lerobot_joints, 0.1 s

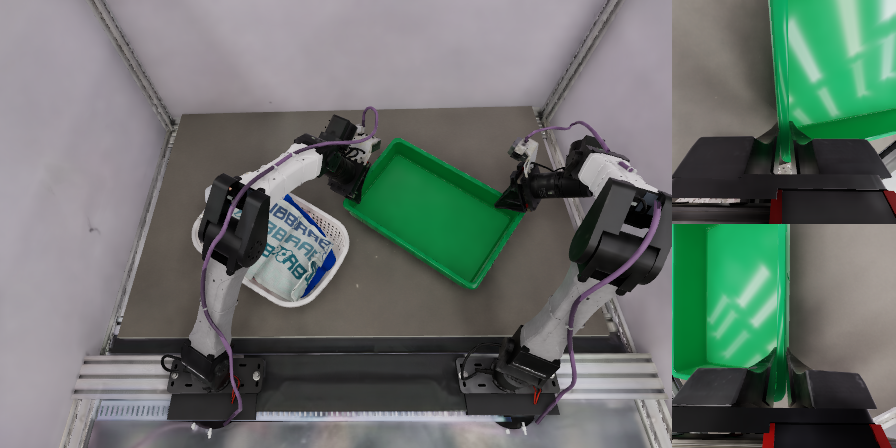R joints -24 112 80 -50 -51 -68, 389 -353 78, 38 68 -62, 78 -60 -18, 13. L joints -30 131 107 -38 17 2, 426 -2 51, 24 -48 -85, -63 -74 24, 12. Camera -110 18 860, 49 3 -87, 0 -100 -4
{"right_j1.pos": -24.0, "right_j2.pos": 112.4, "right_j3.pos": 80.3, "right_j4.pos": -50.0, "right_j5.pos": -51.0, "right_j6.pos": -68.1, "right_grip.pos": 15, "left_j1.pos": -30.3, "left_j2.pos": 131.0, "left_j3.pos": 107.2, "left_j4.pos": -38.0, "left_j5.pos": 16.6, "left_j6.pos": 2.1, "left_grip.pos": 14}

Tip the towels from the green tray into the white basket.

{"right_j1.pos": -26.5, "right_j2.pos": 114.6, "right_j3.pos": 77.0, "right_j4.pos": -49.0, "right_j5.pos": -49.0, "right_j6.pos": -64.8, "right_grip.pos": 0, "left_j1.pos": -30.8, "left_j2.pos": 132.6, "left_j3.pos": 106.9, "left_j4.pos": -36.7, "left_j5.pos": 18.6, "left_j6.pos": 1.0, "left_grip.pos": 0}
